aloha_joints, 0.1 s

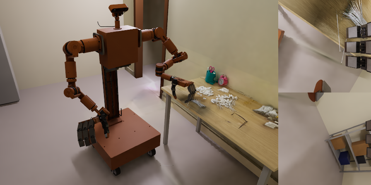R joints 109 -80 -140 -44 -98 93 150, 505 -447 17, 58 15 -80, -16 98 6, 114, tips -129 -30 147, -226 -162 111, -205 -196 107, -176 -221 95. L joints -112 -56 -18 113 55 -89 73, 494 301 77, -4 -41 -91, 42 82 -39, 69, tips -135 54 133, -162 132 129, -137 160 129, -111 184 117. Torso joints 584. Base. Camera 1590 -904 987, -72 51 -47, 58 81 0
[-1.952, -0.974, -0.308, 1.970, 0.952, -1.559, 1.275, 0.57, -0.135, 0.054, 0.133, -0.162, 0.132, 0.129, -0.137, 0.160, 0.129, -0.111, 0.184, 0.117, 1.905, -1.390, -2.443, -0.774, -1.710, 1.630, 2.626, 1.00, -0.129, -0.030, 0.147, -0.226, -0.162, 0.111, -0.205, -0.196, 0.107, -0.176, -0.221, 0.095, 0.584, 0.000, 0.000, 0.000]

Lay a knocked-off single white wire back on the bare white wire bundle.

[-1.990, -0.741, -0.230, 2.050, 0.947, -1.314, 1.130, 0.56, -0.135, 0.053, 0.134, -0.162, 0.132, 0.129, -0.137, 0.160, 0.129, -0.110, 0.184, 0.117, 1.905, -1.390, -2.443, -0.774, -1.710, 1.630, 2.626, 1.00, -0.129, -0.030, 0.147, -0.225, -0.162, 0.112, -0.205, -0.196, 0.107, -0.176, -0.221, 0.095, 0.584, 0.000, 0.000, 0.001]
